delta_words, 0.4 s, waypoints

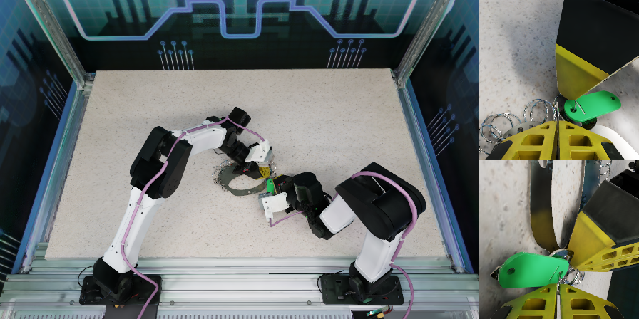R 104 931 466, -46 52 72, -23 -85 47, 3. L 72 933 491, 72 60 -34, -38 -6 -92, 3. Camera 953, -1 86 50, 100 1 0

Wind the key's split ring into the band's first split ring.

R left 1 up 2 away 1 tipaway 1 ccw 1 tipright 1 close 3 L left 2 up 5 away 1 tipaway 7 cw 1 tipleft 8 open 13
